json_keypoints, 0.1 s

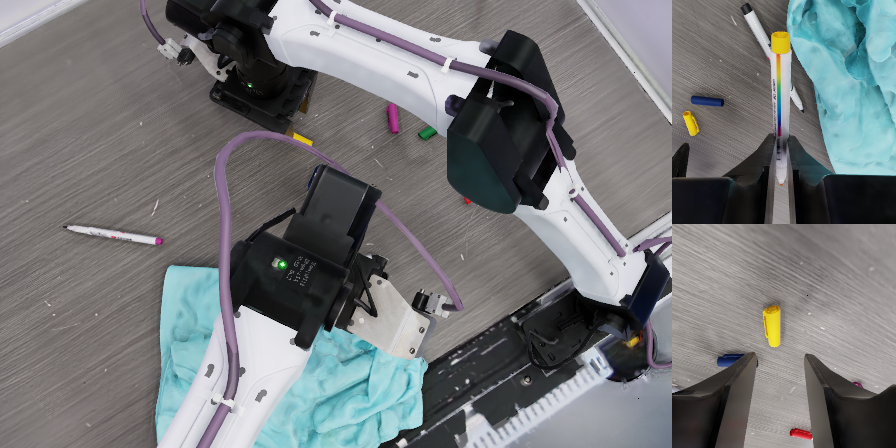R 415 -96 56, 7 5 -100, 53 -85 -1, 38. L 222 -22 114, -4 -23 -97, -53 83 -17, 9. Camera 146 0 759, 16 -10 -98, -53 -85 0
{"right": {"points": [406.1, -102.8, 175.7, 399.3, -71.8, 56.5, 429.8, -120.7, 55.9]}, "left": {"points": [226.6, 5.5, 230.9, 214.7, -9.9, 111.6, 230.1, -33.7, 116.6]}}

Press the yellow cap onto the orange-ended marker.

{"right": {"points": [404.0, -91.5, 171.9, 396.7, -62.4, 52.2, 426.3, -112.0, 52.3]}, "left": {"points": [225.4, 13.2, 251.4, 214.2, -15.9, 135.1, 223.1, -33.1, 140.3]}}
